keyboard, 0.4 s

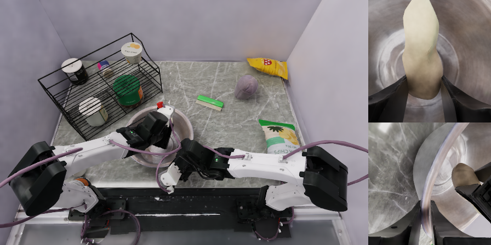R -8 760 292, -61 76 23, -54 -61 58, 15. L -72 768 387, 29 72 62, 92 -2 -40, 45. Camera 861, 2 86 51, 100 -2 0

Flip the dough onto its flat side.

R> x8 L> d5 f5 w15 i11 e8 l5 x2
